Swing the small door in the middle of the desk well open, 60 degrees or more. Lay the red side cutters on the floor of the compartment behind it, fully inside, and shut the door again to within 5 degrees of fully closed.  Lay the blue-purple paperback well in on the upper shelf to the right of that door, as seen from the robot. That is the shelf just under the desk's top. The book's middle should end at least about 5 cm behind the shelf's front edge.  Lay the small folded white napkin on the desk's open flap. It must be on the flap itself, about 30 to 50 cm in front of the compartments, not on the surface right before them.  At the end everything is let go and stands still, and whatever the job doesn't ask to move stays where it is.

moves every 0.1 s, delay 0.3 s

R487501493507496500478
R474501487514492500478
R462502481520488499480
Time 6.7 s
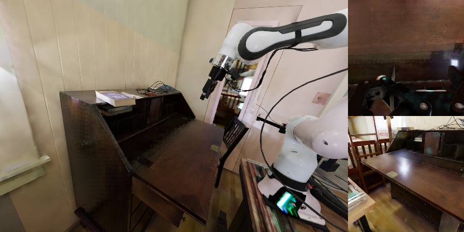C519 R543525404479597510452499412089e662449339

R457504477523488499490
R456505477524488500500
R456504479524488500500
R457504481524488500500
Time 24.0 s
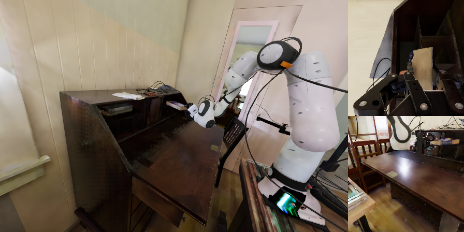C519 R532562498460500592500600500032e606465389

R501498498
R492498510
R482499521
R479499524
R474503532
R470508537
R474510534e478527517
R471511537501501498490e475531517
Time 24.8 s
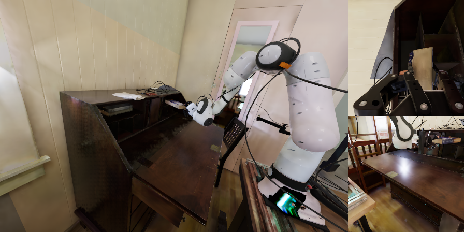C519 R527559502459500591498600499032e605466390

R469511538501502497490
R471510533
R470511536
R470512539501503498490
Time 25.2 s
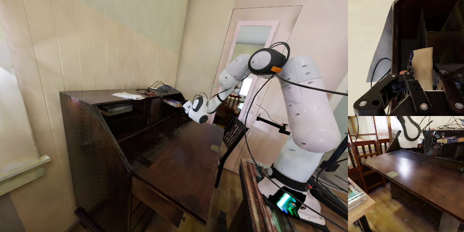C519 R520560511458500591499600499032e601472394

R475511536501503498490
R475512537501503498490e478539515
R476512536500503498490e478540514
R476511533500503498490
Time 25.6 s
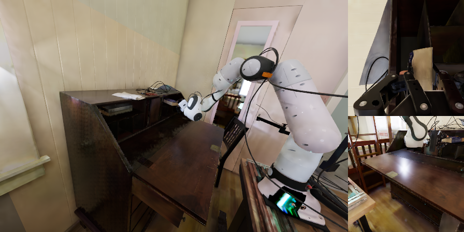C519 R511560520458500591499600500032e596479398

R478510526
R482513523501503499490
R486515521501503498490
R489517519501503498490
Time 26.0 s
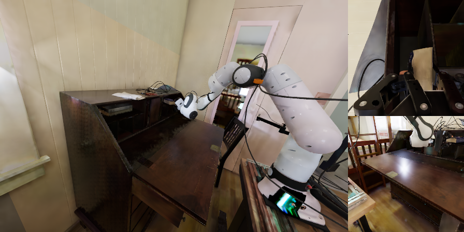C519 R505560527458500591499600499032e592487401

R491516517500503498490e486529505
R494514514500503498490e486525502
R494514512
R493514510
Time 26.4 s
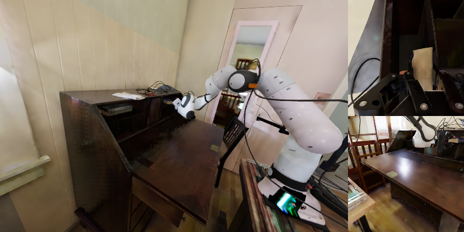C519 R501562531458500591499600500032e589493402

R495516509
R497516510
R499514509
R500512507e493515501
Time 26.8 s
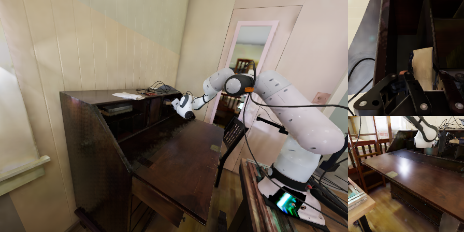C519 R499564533458500591500600500032e587497403

R501510506e494512500
R501509505
R501509504
R501509504
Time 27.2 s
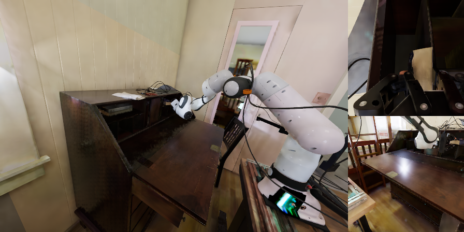C519 R499565534459500591501600500032e586499403

R502509504
R501506503
R500503502
hold
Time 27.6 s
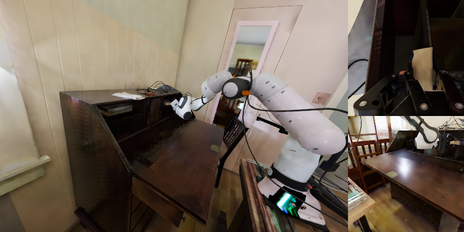C519 R499566535460501592500600500032e585500403

hold
hold
hold
hold
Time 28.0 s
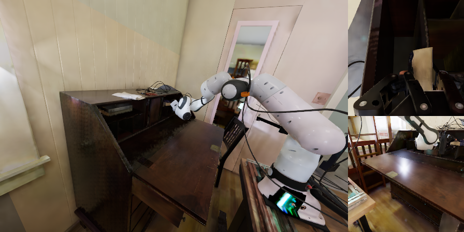C519 R499567535460500592500600500032e585501403

R501500499500500500540
R501500499500500500540
R501500499500500500540
R501500499500500500540
R501501499500500499540
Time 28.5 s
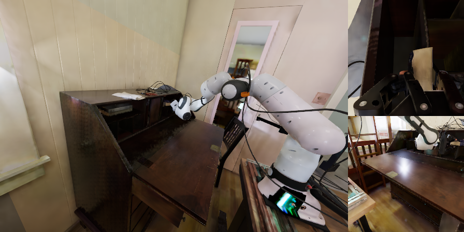C519 R499567535460500592500600500040e585501403

R501501499500500499531
R501501499500500499522
R501501499500500499514
R501501499500500500506
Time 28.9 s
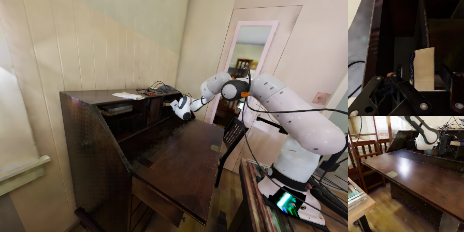C519 R499567535460500592500600500074e585501403

R501501499
R501501499
R501501499
R501501499
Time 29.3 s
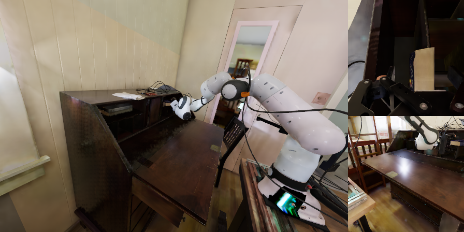C519 R499567535460500592500600500088e585501403

R501501499
hold
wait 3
R506499485
R512499472
